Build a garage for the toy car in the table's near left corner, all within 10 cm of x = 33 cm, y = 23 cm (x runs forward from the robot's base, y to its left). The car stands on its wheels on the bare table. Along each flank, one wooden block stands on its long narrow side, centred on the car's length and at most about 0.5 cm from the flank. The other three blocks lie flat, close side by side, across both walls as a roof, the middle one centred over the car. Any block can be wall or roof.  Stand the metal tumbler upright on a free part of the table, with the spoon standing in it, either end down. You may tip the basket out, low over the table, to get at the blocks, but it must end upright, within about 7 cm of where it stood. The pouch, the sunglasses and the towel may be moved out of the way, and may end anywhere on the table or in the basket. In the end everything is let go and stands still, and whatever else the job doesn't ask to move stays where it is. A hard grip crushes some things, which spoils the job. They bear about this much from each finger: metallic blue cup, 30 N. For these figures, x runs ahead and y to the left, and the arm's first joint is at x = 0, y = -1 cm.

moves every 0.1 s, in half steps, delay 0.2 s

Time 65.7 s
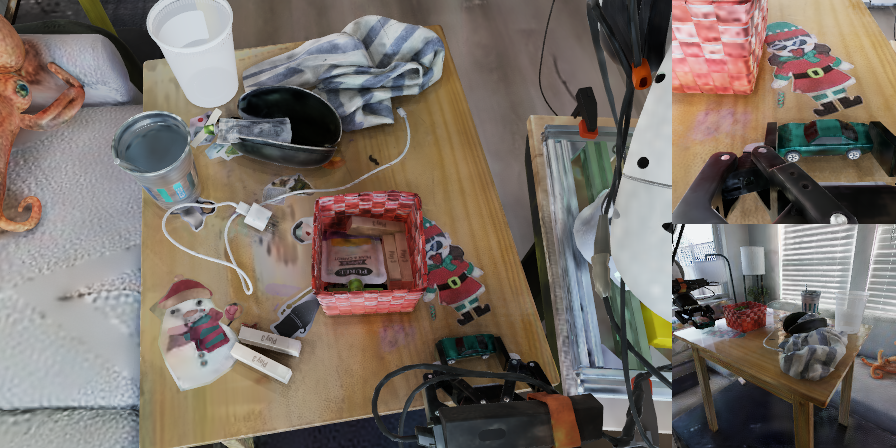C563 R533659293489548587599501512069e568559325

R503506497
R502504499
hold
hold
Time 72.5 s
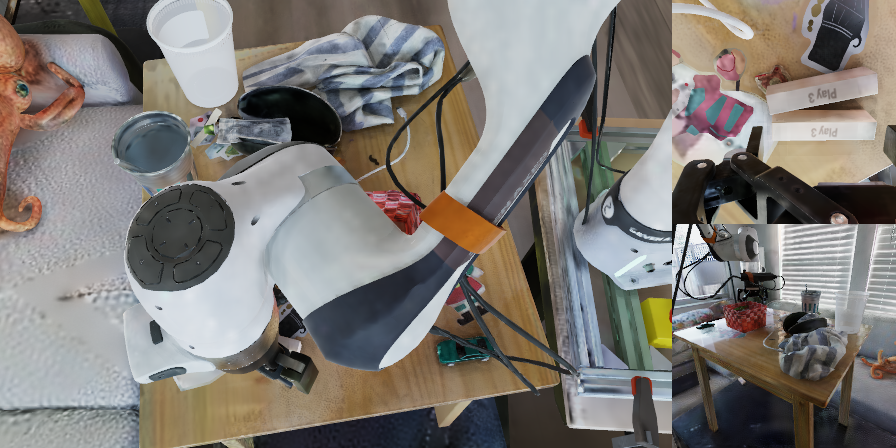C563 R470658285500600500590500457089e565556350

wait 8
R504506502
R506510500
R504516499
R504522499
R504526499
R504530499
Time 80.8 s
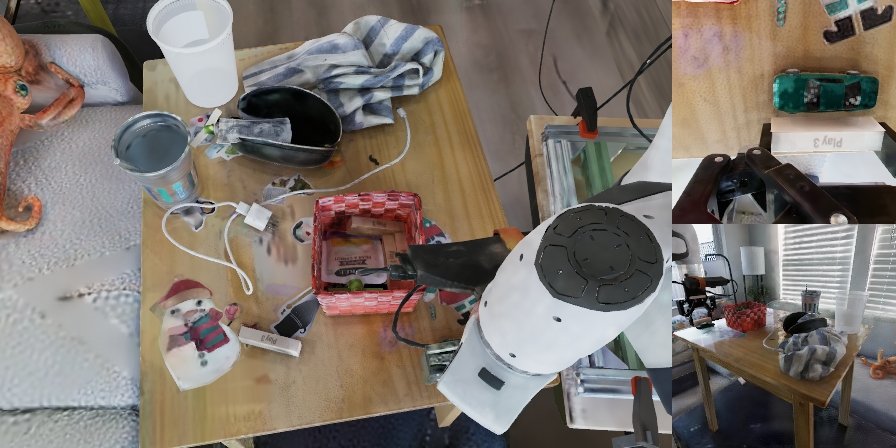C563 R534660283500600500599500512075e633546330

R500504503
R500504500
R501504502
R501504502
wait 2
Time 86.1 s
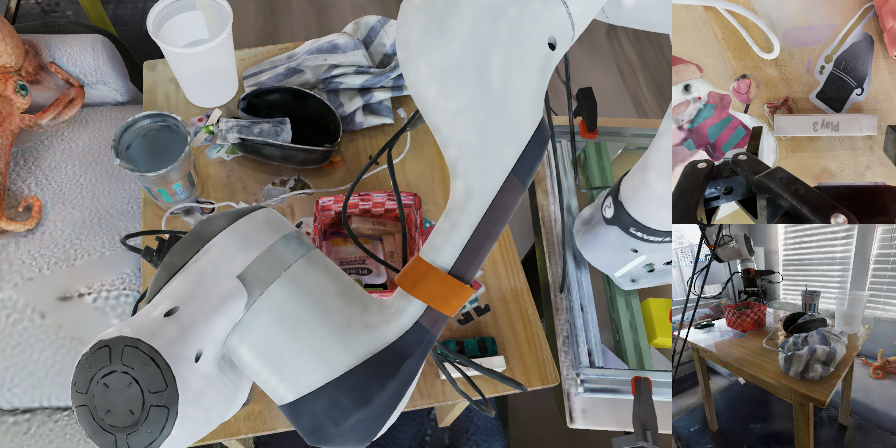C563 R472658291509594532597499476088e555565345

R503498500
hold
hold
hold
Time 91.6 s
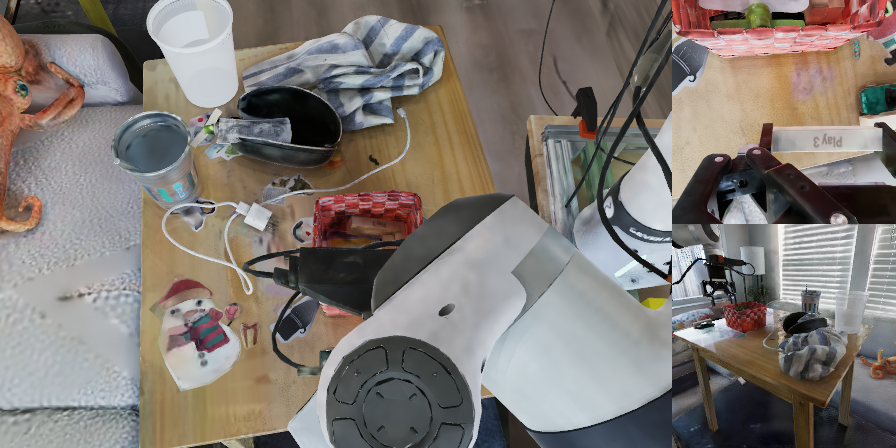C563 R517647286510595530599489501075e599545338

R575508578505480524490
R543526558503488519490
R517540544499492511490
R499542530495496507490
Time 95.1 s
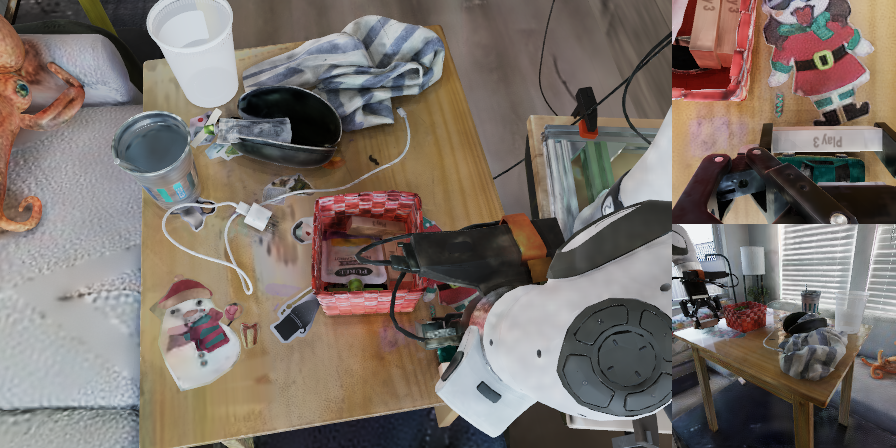C563 R533659298496594534599499514075e631546328

R497512487
R494508490
R493506492
R493504492
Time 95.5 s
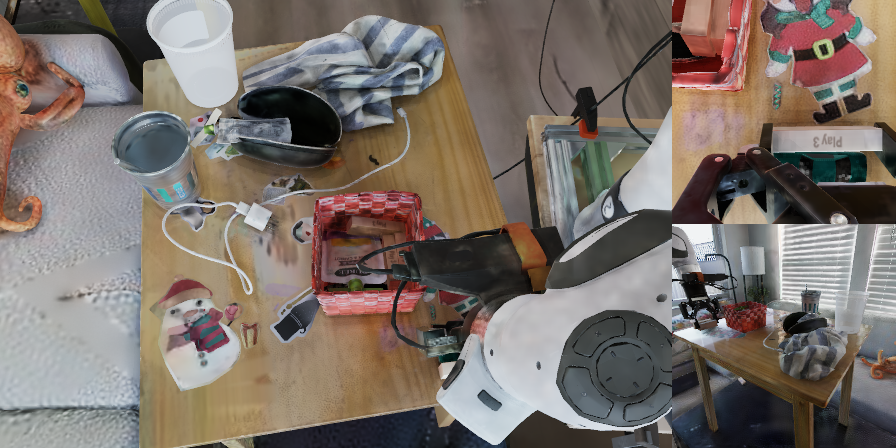C563 R533660297496594533599499514075e630546328

R493504492
R495502494
R495502494
R498500494
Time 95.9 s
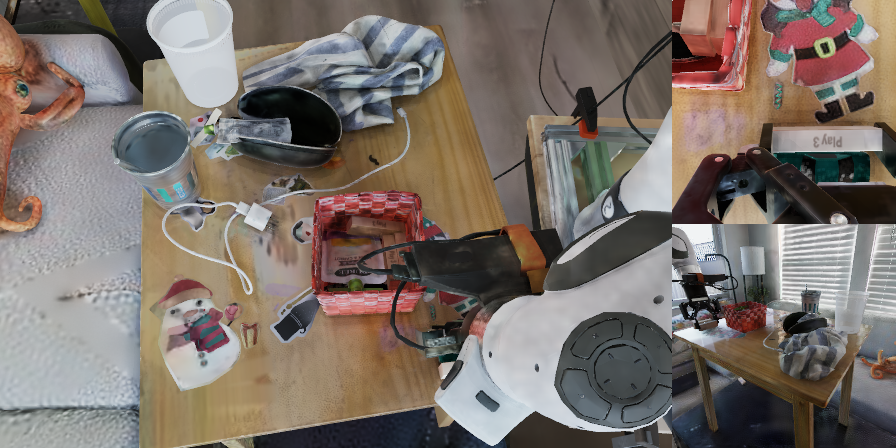C563 R533661297496594534599500512075e629545328

R499498496
hold
hold
hold
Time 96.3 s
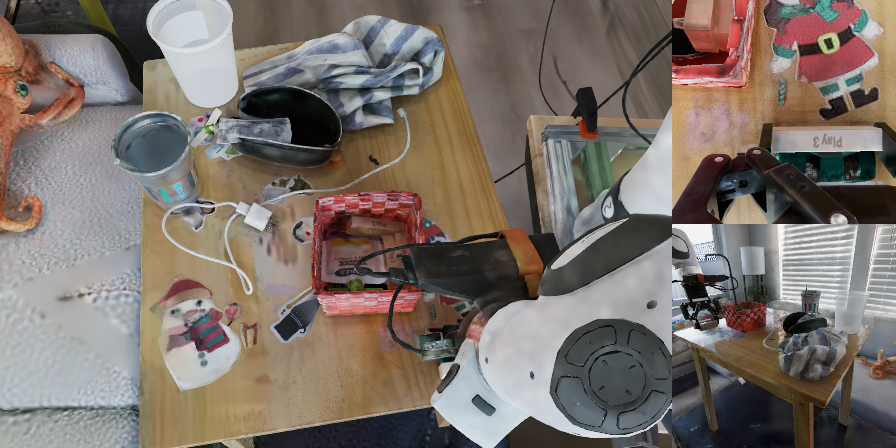C563 R532661296496594533599500512075e627545329

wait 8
R501498504
R501498504
hold
hold
hold
hold
hold
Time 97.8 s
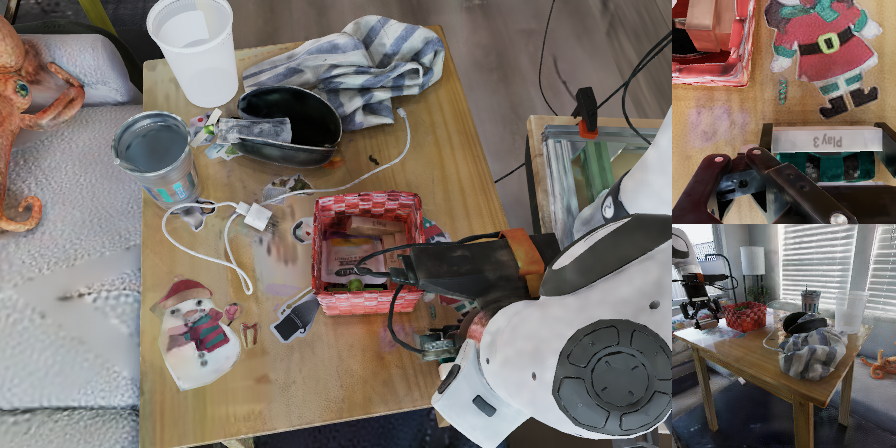C563 R532661296496594534599500512075e627545329

R500502500500500500514
R500502500500500500514
R500502500500500500514
R500502500500500500508
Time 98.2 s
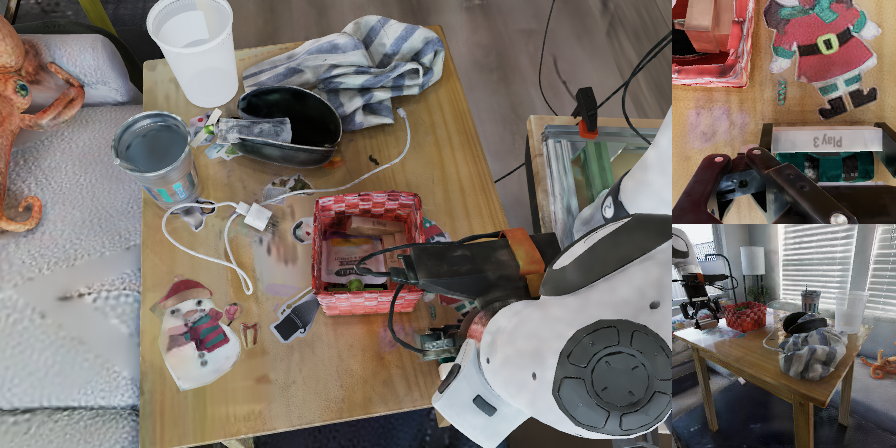C563 R532661296496594534599500512078e627545329

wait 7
R499486496
R499472493
R501448489
R503426482
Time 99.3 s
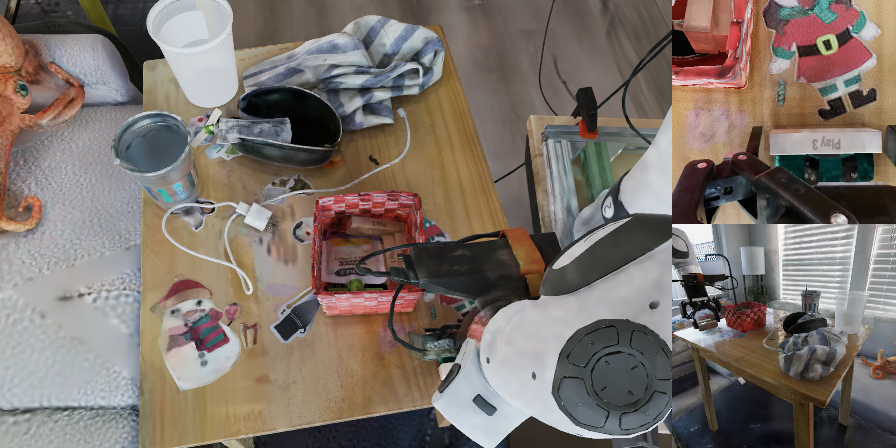C563 R532660296496594534599500512088e628545329

R504400478484532503500
R506384476467562505500
R503394482461590513500
R499412487460604518500
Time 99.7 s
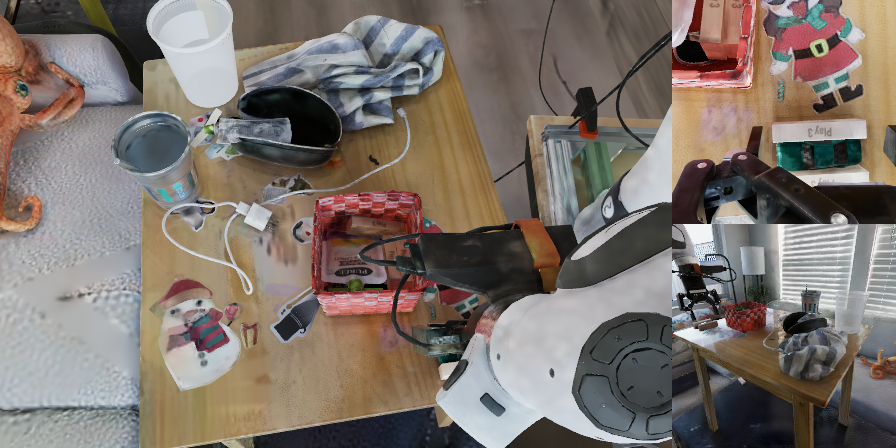C563 R533651295497595532600502505088e632546329

R499436490464610523500
R500452494468612525500
R498464501471614528500
R495470510474616531500
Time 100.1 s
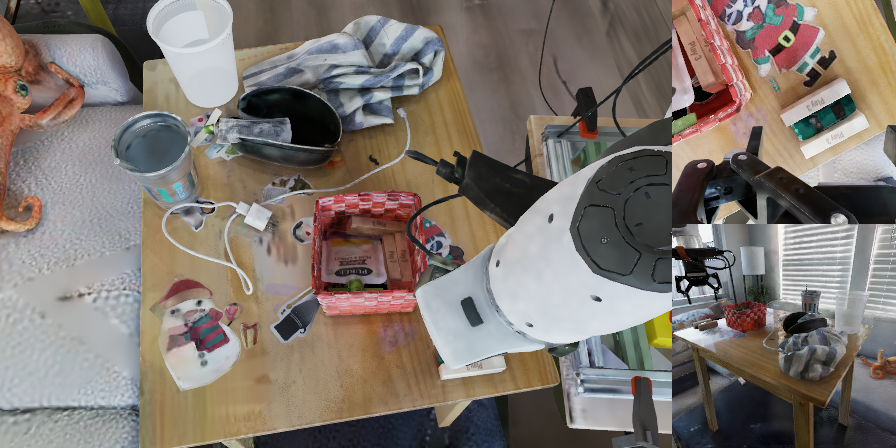C563 R532639293499599513589507455088e641549329

R491474514478616535500
R485476516482618540500
R482480519489618542500
R479484521494618545500
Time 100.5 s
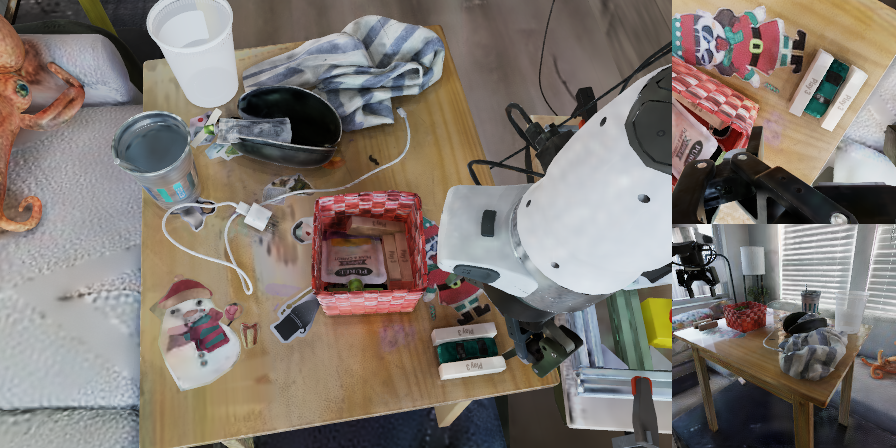C563 R531634293491600504549508413088e651555326

R476490524501616547500
R474492525505616549500
R472496529511616549500
R471496531515616548500
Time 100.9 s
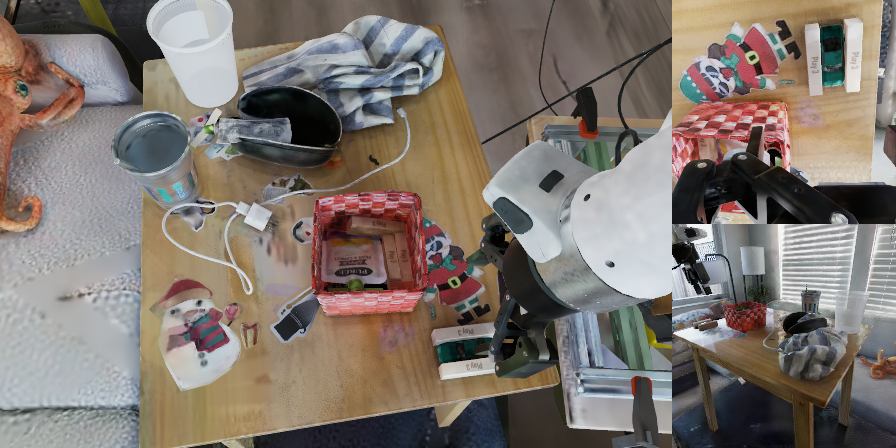C563 R529631295475596511491509401088e662566317

R472496529519616547500
R473494526522616544500
R473492526525616544500
R473490524527616543500
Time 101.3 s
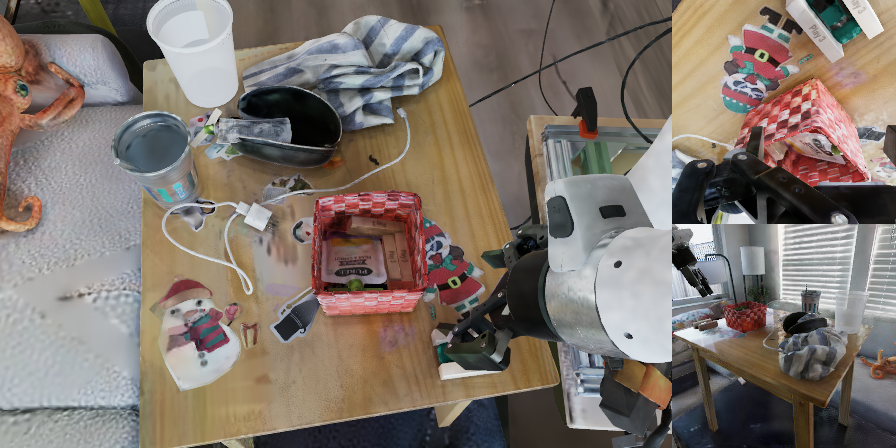C563 R526632299467588535437507423088e665582302

R473490524528614542500
R475490519527614540500
R478490511519580528500
R483490502512548516500
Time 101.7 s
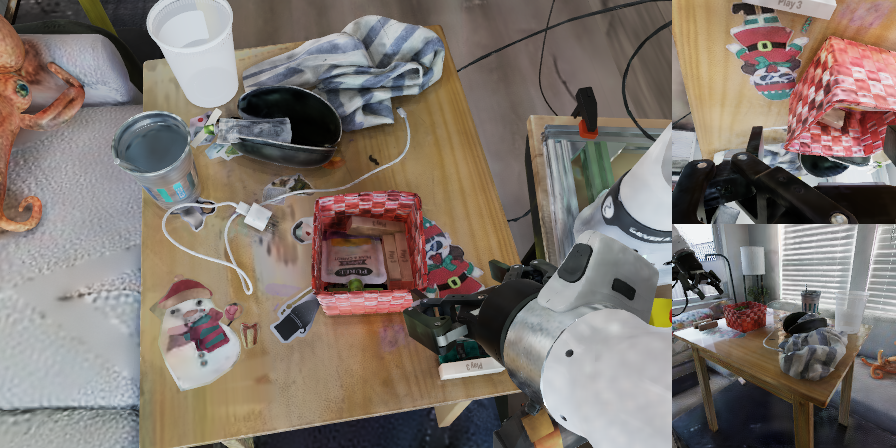C563 R524632303478576561404496471088e656597286

R492490494507522508500
R504492486500510503500
R507494483e498482504
R507496486
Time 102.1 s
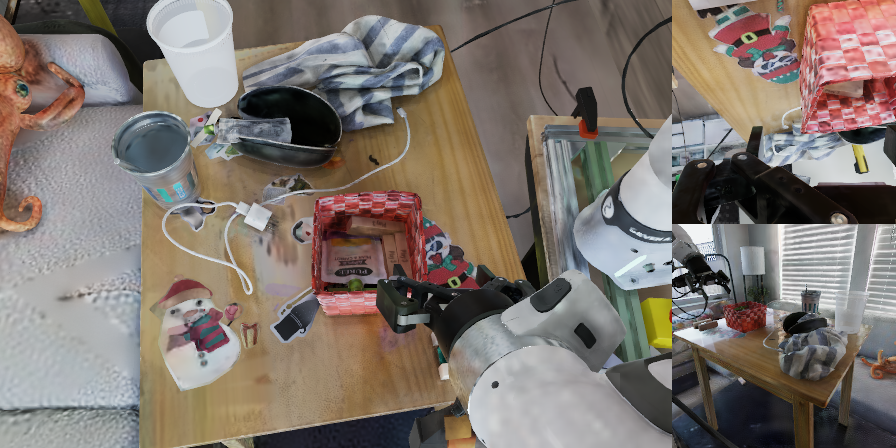C563 R520632306488569571401487496088e645605277

R505496490
R503500495
hold
hold
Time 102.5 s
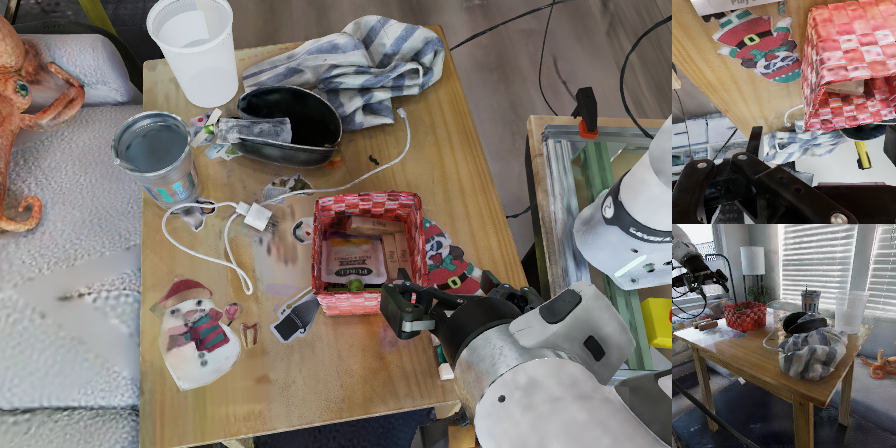C563 R521631304488569572401486497088e645605277

hold
hold
hold
hold
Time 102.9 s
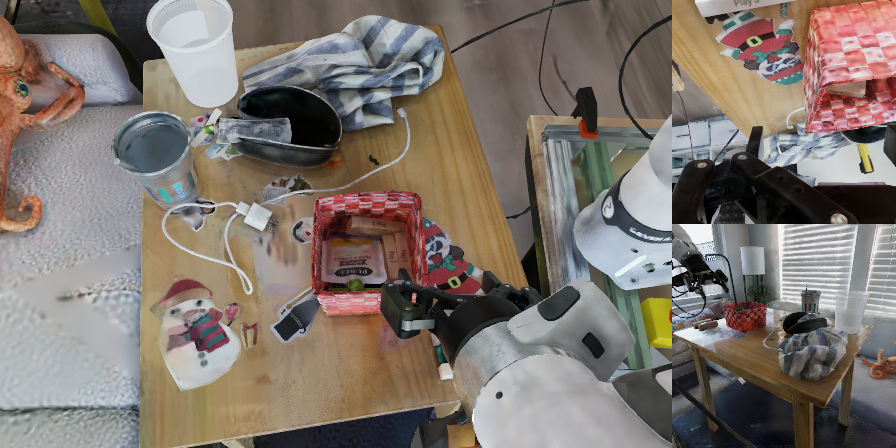C563 R521631304490570571401487498088e645603277

hold
hold
hold
R495522515503498500460
R494542527503498500460
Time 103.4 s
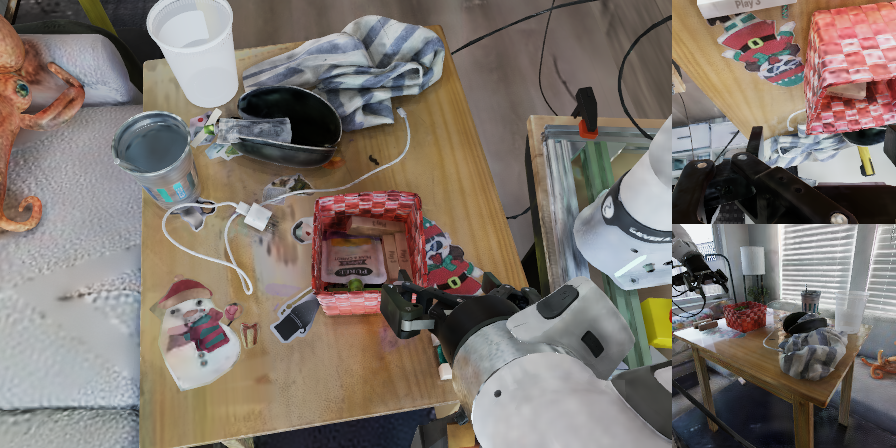C563 R521631304490571570401488498088e645602278

R492556536503498500460
R491548532501498502464e512502505
R491544532500498503475e512500505
R491538529497496503485
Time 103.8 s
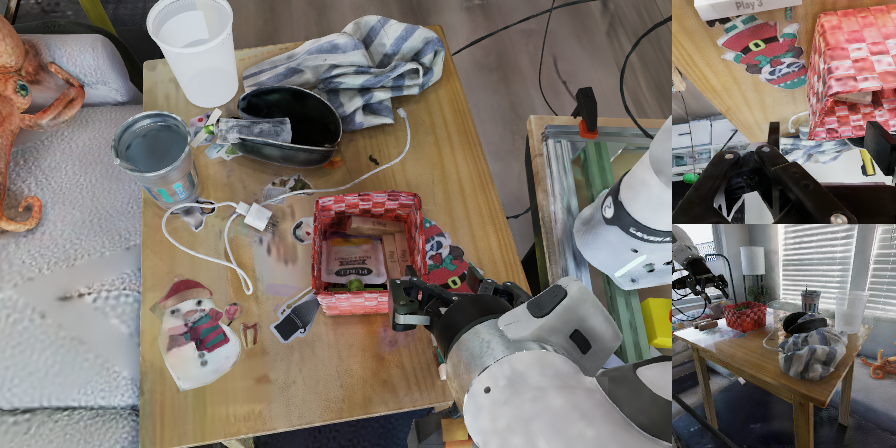C563 R521635306491570571401489498061e645603278

R493536525495496504495
R494534524494498502500
R493532519494498502500
R492532518494498502500
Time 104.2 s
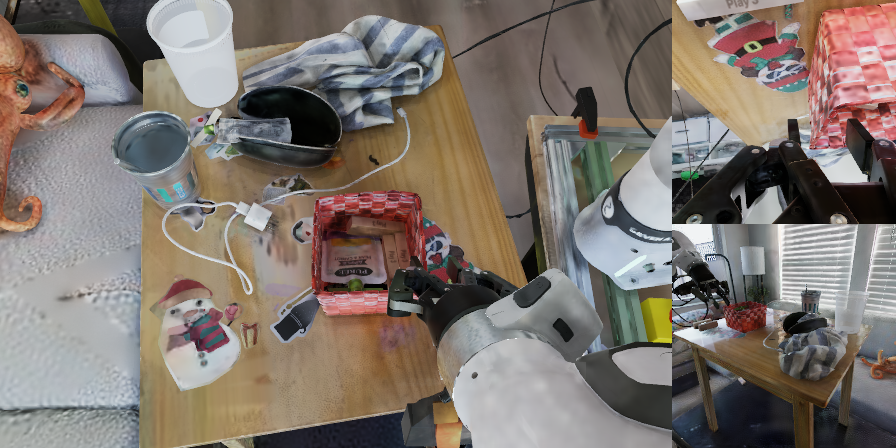C563 R521639310490568572401488497040e646603278

R490530516494498502500
R492530515494498502500e504490505
R492528515494498502500e504488505
R494524511494498502500
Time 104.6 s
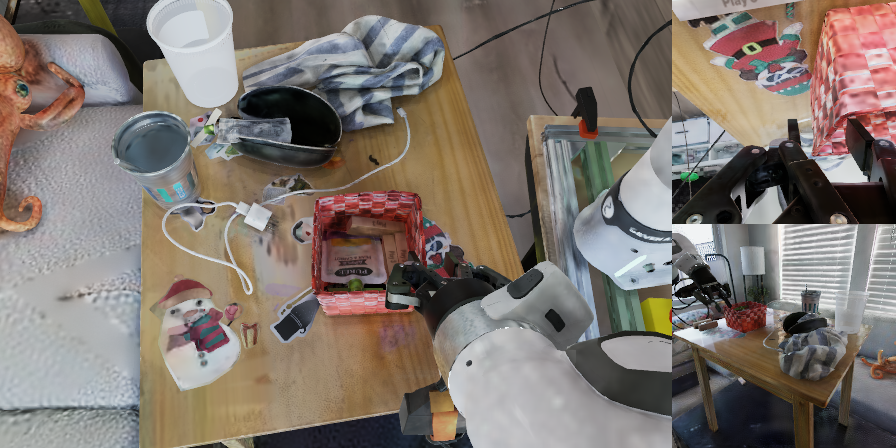C563 R520642313490568572401488498040e646603278

R495520507496498501500
R495516504
R494512502
R494512502
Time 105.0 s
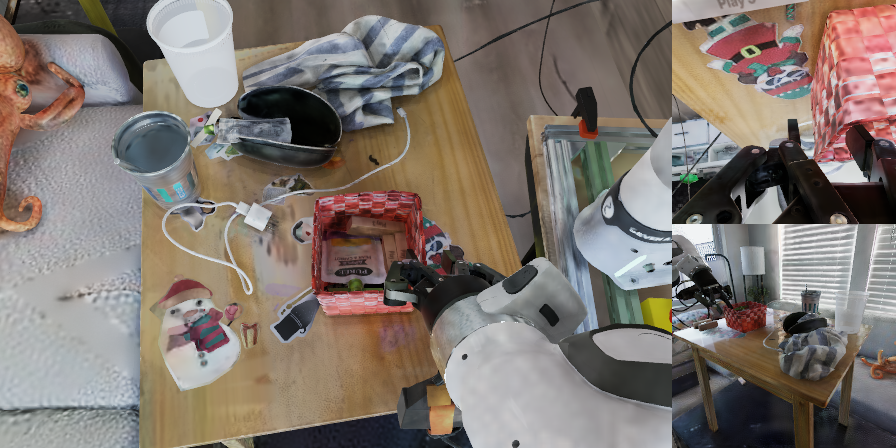C563 R520643314490569572401488498040e646602278

R493510504
R495510504
R497508503
R500506500
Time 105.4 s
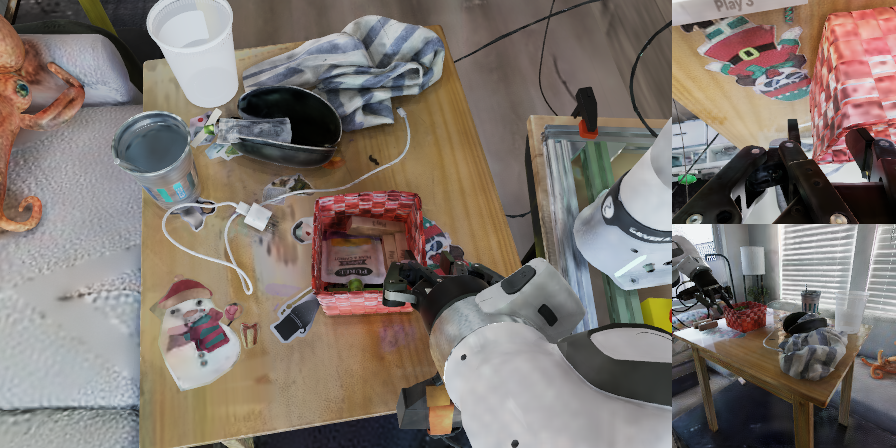C563 R520644314489569572401488497040e646602279

hold
hold
hold
hold
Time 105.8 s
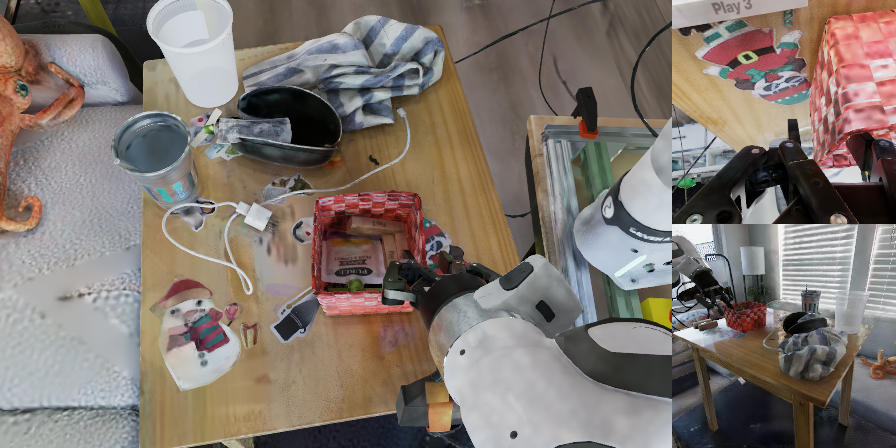C563 R519645314489570571401488497040e647602279

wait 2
R498498501500500500460
R498498501500500500460
R498498501500500500463
R498498501500500500473
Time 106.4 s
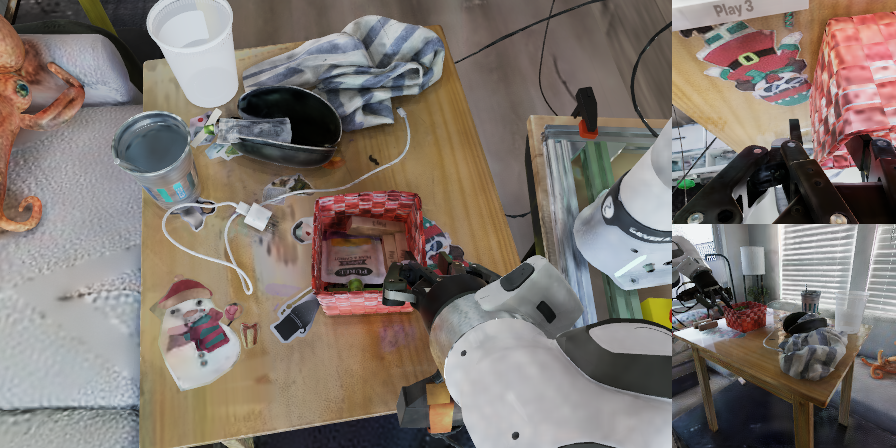C563 R520645314489570571401488497033e647602279

R498498501500500500483
R498500501500500500493
R500500500
R500500500
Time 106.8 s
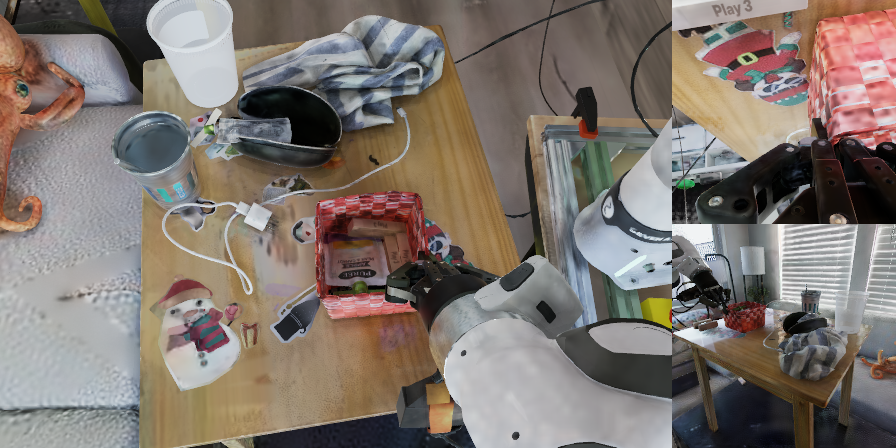C563 R519645314489570571401487497004e647602279

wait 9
R485474476486500499497
R471448451472500498497
R451442434458500497497
R436444426449500494497
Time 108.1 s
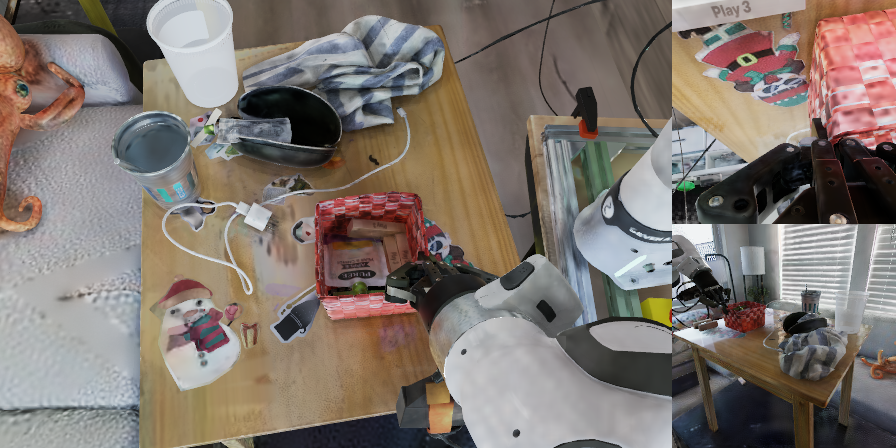C563 R518644312488572568401486497004e645600279

R447460445459500493497
R449470444458500489497
R449474435455498488497
R452478420450496488497
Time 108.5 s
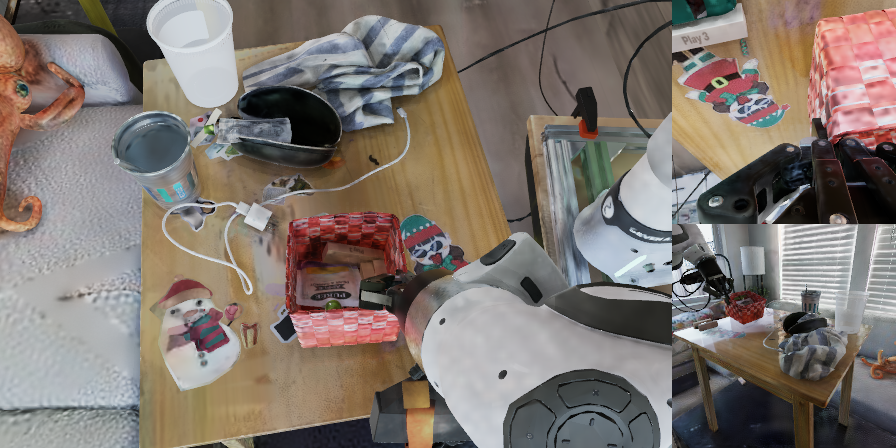C563 R511638305487584553401484501004e639592279

R452474412445496489497
R455474409444496488497
R457474408444496488497
R461476412444496488497
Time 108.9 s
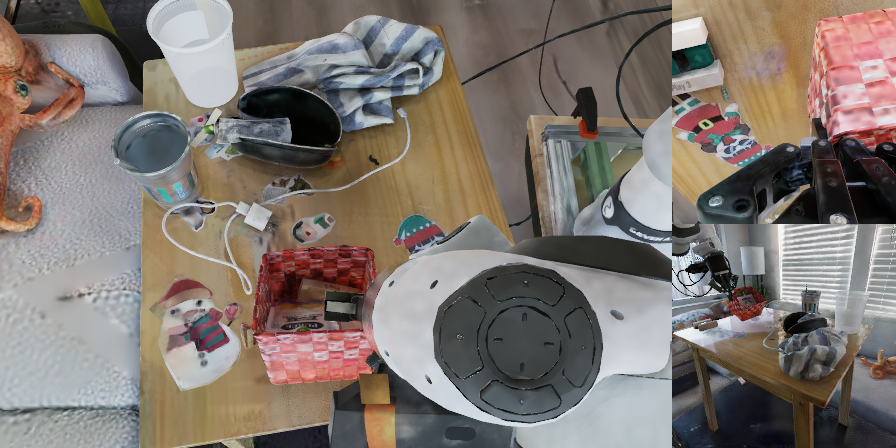C563 R502637293489595528401487505004e630581282

R463480418443494489497
R472486437441494487497
R475490456443494489497
R480494477443496489497
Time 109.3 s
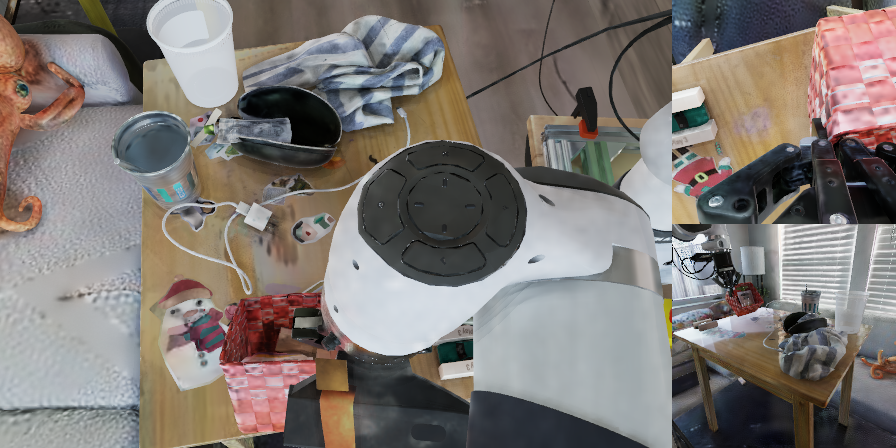C563 R497635284492600504401491508004e623573286

R485500495442496492497
R491504508441496493497
R496506517441496493497
R499504520441496493497
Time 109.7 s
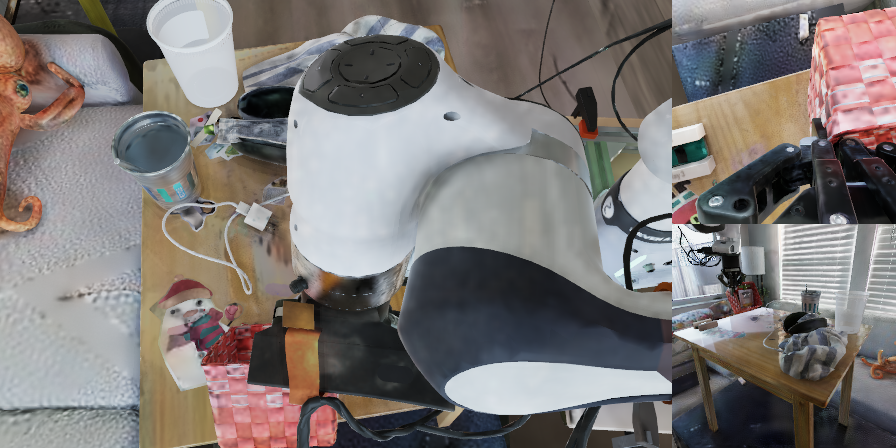C563 R494635281496597477401498511004e617564293

R499504520439496494497e455428603
R497502521439498494497e450430610
R499502520438498496497
R496494520439498494497
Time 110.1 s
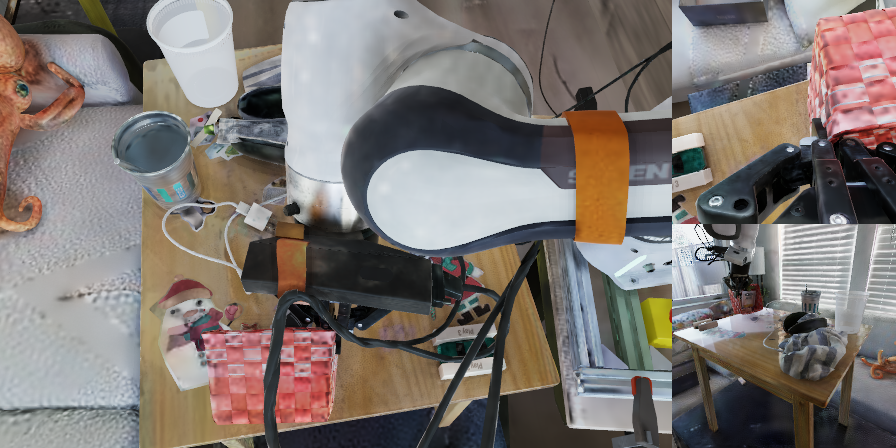C563 R493637287498586448401505512004e610555305

R496488520442498495497
R496484517446498496497
R499484511448498498497
R504486505449496499497
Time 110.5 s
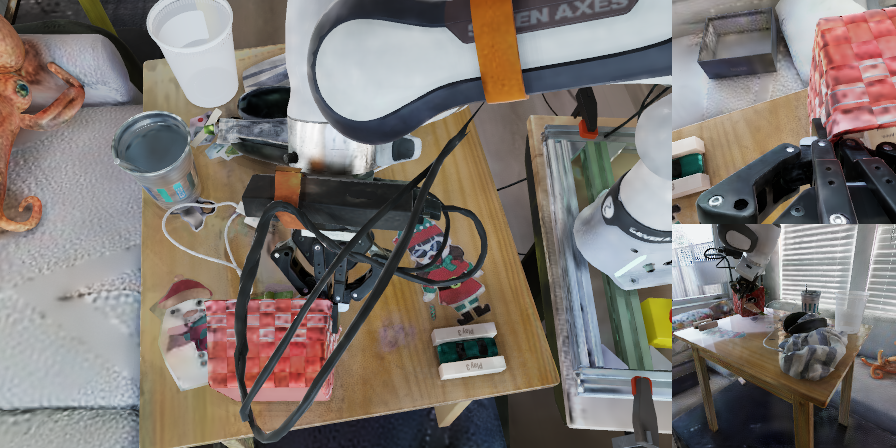C563 R492638291499572430401511513004e604549317

R506488500452496499497
R508488493453496501497
R506488489456496501497
R504486483457498500497
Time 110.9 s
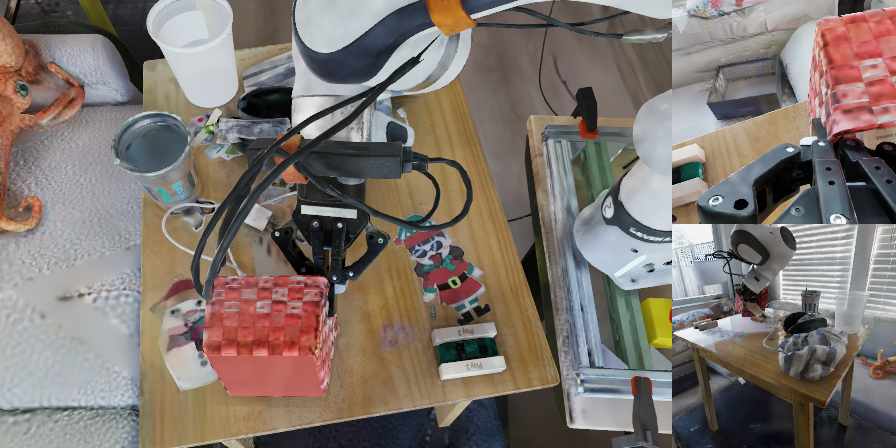C563 R491638295498555416402515512004e597545332

R500486482459498499497
R497482476460498497497
R499478472462498496497
R501468467465496493497e468518607
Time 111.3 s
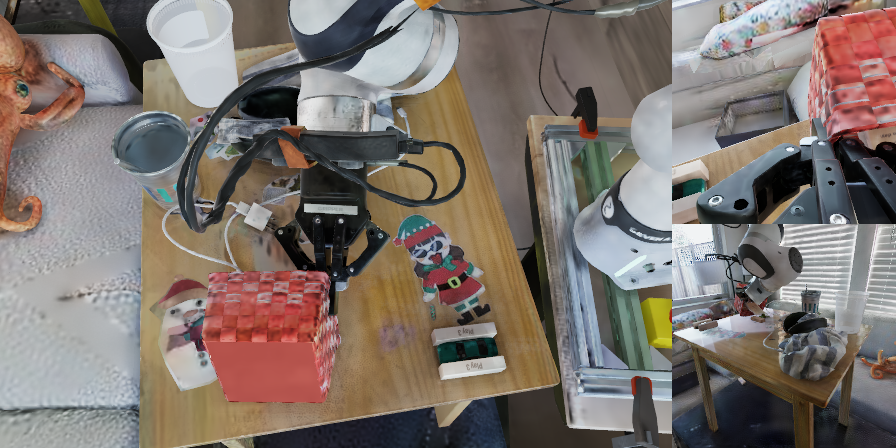C563 R491638294497539408402518511004e593544347

R503462463469496492497
R502452456479496494497
R499438450486496493497
R501448459493496495497
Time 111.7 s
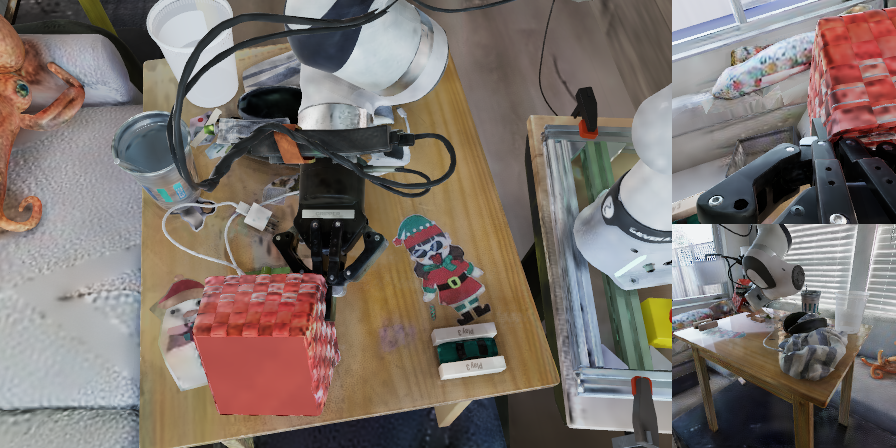C563 R490633291496522402404525509004e589545362

R506466471500494497497
R508484482505494496497
R511492491505496496497
R511492491503496497497
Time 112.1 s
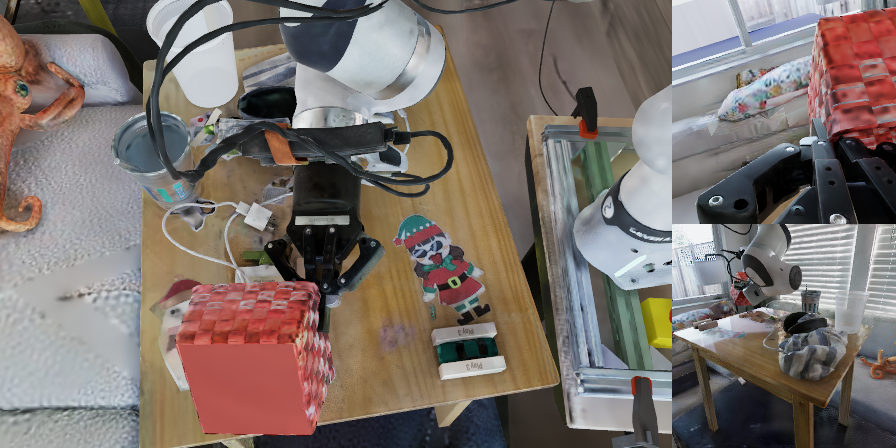C563 R489628287496518402404525508004e589545361

R512492492503496497497
R509496495
R505498496e505498488
hold
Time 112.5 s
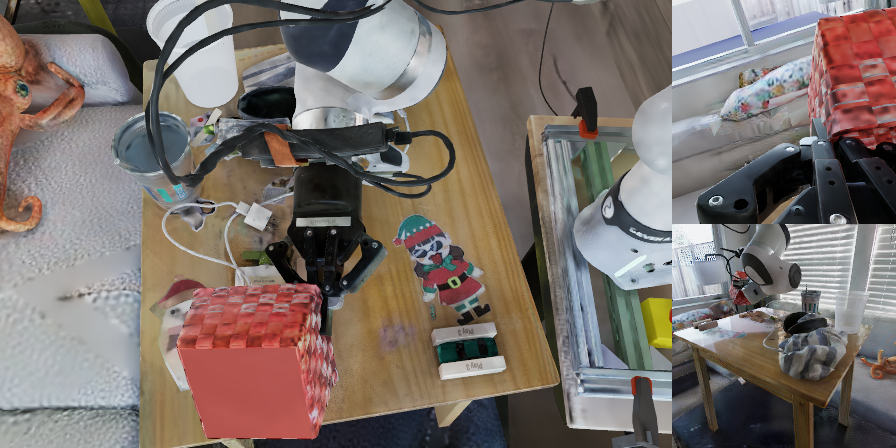C563 R490627286497518402404526507004e589545360

hold
hold
hold
hold
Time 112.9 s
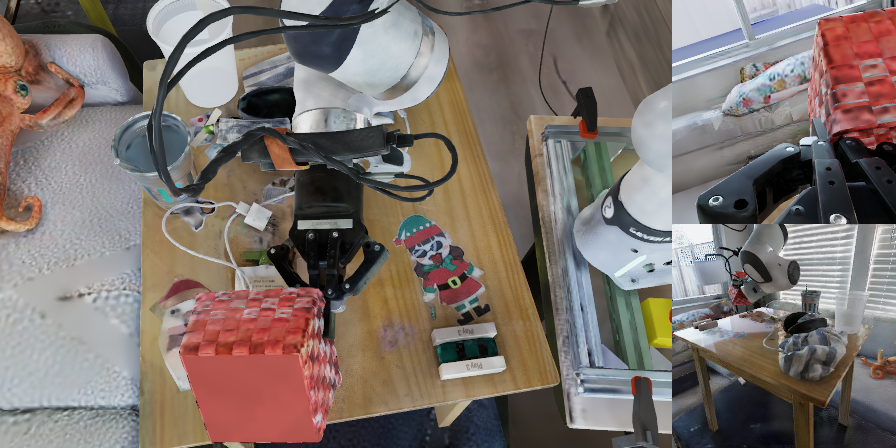C563 R491627285498520402404527507004e590544357

hold
hold
hold
hold
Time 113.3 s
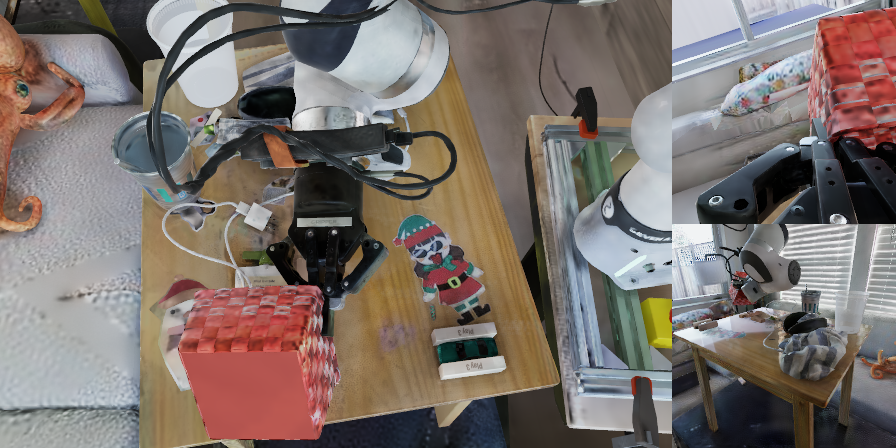C563 R490627286498520402404527508004e590544357

hold
hold
hold
hold
hold
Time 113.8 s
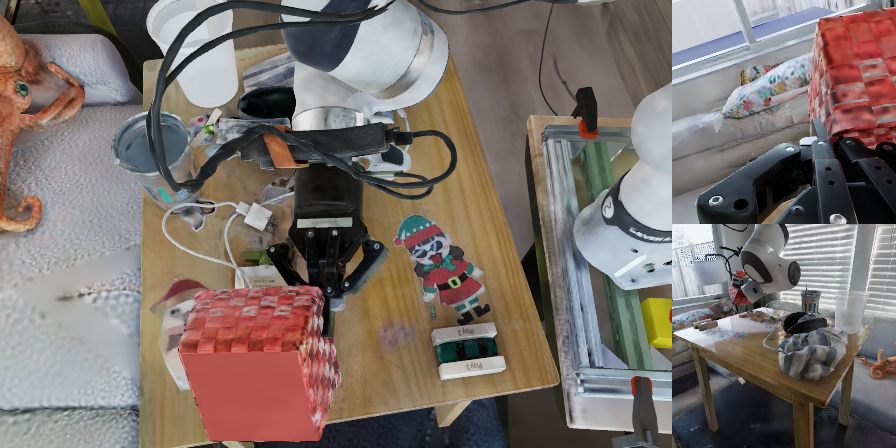C563 R490627286498518402404527507004e590545358

R501504502
R501504502
hold
R503494495517496504497
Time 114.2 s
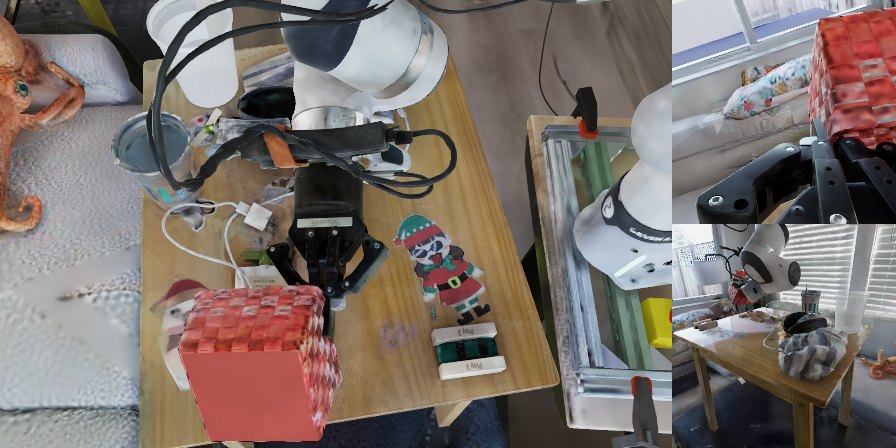C563 R491627286498518402404527507004e590544357

R508484488532494507497
R514478485546492507497
R515484481562494507497
R522492486569496509497
R529490491569496512497
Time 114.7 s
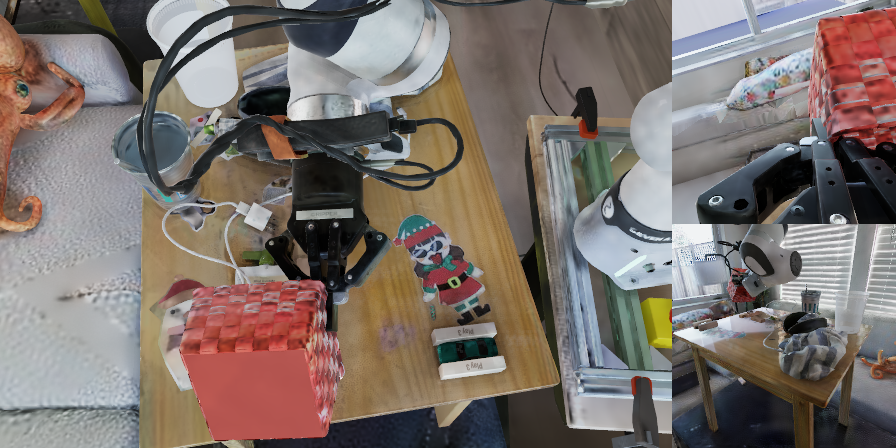C563 R492623286502526403403524505004e593544346

R539490508566498512497
R546492526563498511497
R550492536560498511497
R551492538557498511497
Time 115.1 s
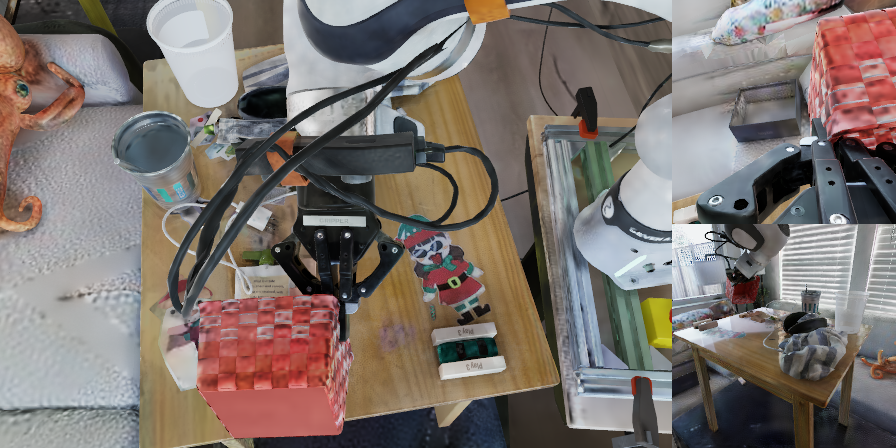C563 R495623285503555416402518508004e604548319

R553492536556498510497
R554492535555498511497
R554492535555500511497
R554492535555500511497
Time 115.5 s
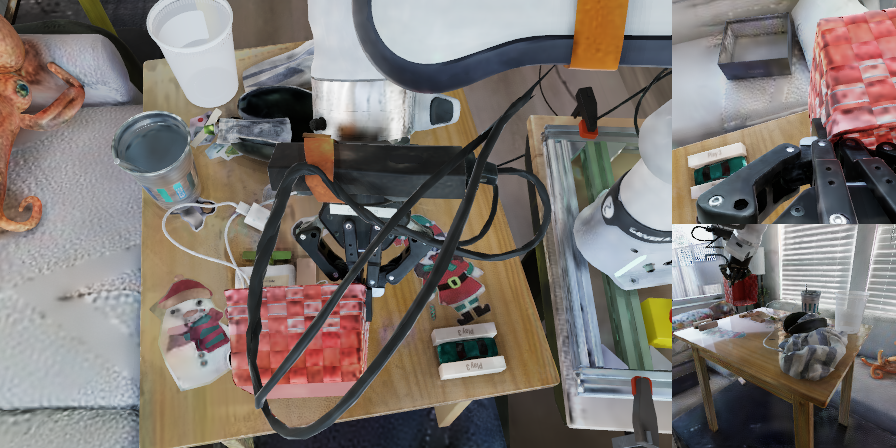C563 R501623291502577436401511509004e615554305

R554494541553500509497e578568437
R554496543553500509497e575568443
R552496545553502509497
R551494546553502509497
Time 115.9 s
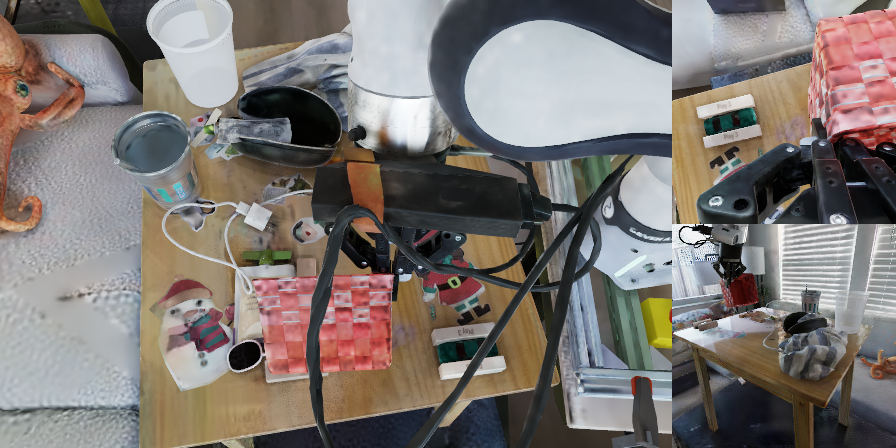C563 R508624296500592460401504509004e624562296

R549494547553502509497
R548494549553502509497
R549496547552502511497
R549496547552500511497
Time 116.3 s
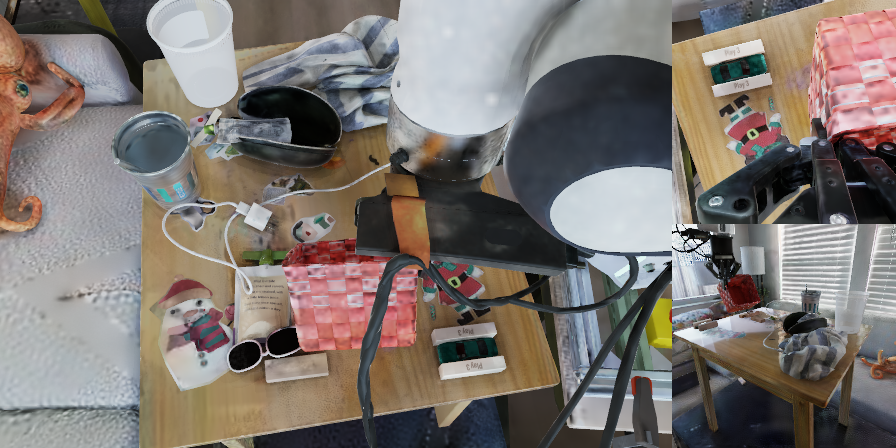C563 R514624304498599487400500509004e632570290

R549498547553500509497
R549500547553500509497
R543506547553500509497
R538512547555500511497
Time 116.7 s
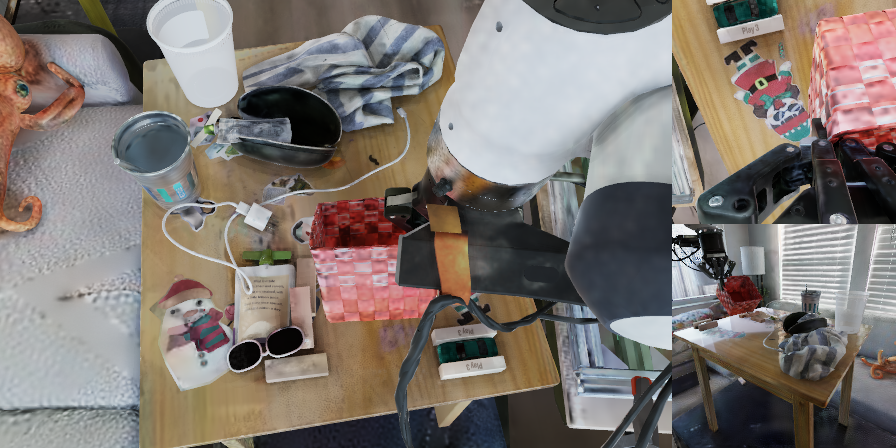C563 R520624311496599513400495508004e639581285

R528526544556500510497
R517538544556498510497e547594483
R510548542556498510497e542586487
R506552540553498507497
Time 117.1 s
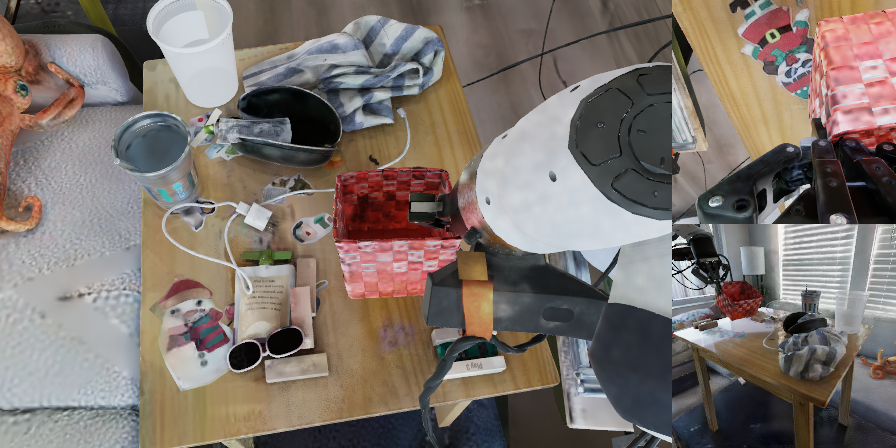C563 R526628318495590543401492506004e645594281

R504536529538498507497
R501530520527498506497
R500524516518498508497e526510512
R499524511514496507497e526492515
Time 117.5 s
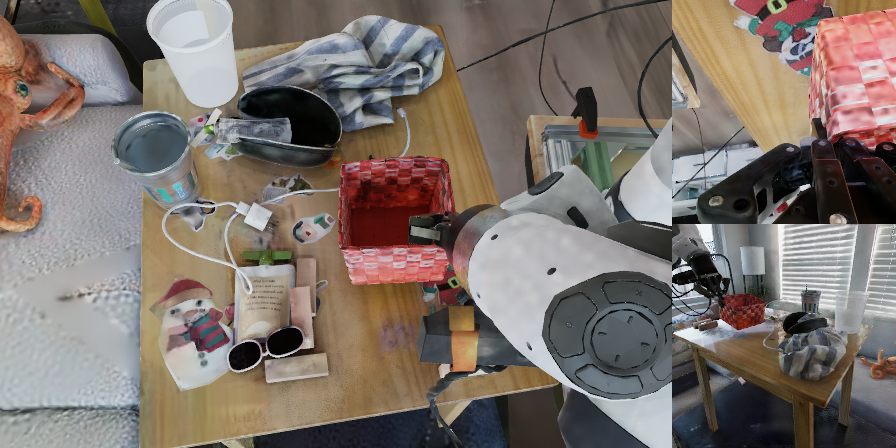C563 R526636323495579561401491504004e648603279

R501524507510496505497
R503524500505496503497
R502522499
R502520499500496503497e517470517
